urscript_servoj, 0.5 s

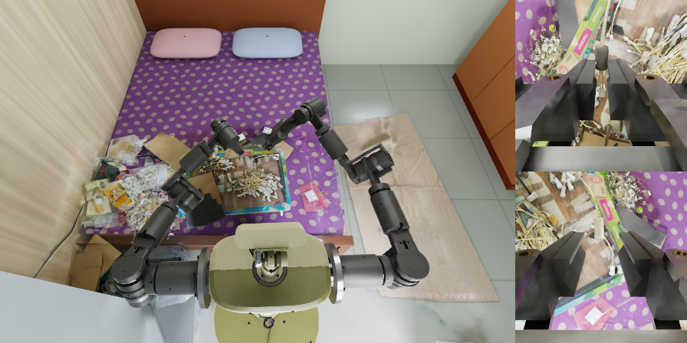R joints -3 96 43 -39 57 85 -34, 610 -25 265, 32 34 -89, 91 -37 19, 29. L joints -156 -104 139 -62 -33 97 4, 606 102 217, 31 -16 -94, -82 -54 -18, 9. Camera -135 26 1299, 50 -1 -87, -3 -100 -1
servoj([-0.0593, 1.6761, 0.7437, -0.6892, 0.9966, 1.4892, -0.5855]) # right
rq_move(160) # right
servoj([-2.7163, -1.8228, 2.4243, -1.0868, -0.5712, 1.6859, 0.0754]) # left
rq_move(225) # left

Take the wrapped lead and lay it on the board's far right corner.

servoj([-0.0878, 1.7371, 0.7454, -0.5811, 0.9601, 1.4034, -0.6285]) # right
rq_move(153) # right
servoj([-2.7104, -1.8152, 2.4232, -1.0945, -0.5724, 1.6856, 0.0803]) # left
rq_move(247) # left
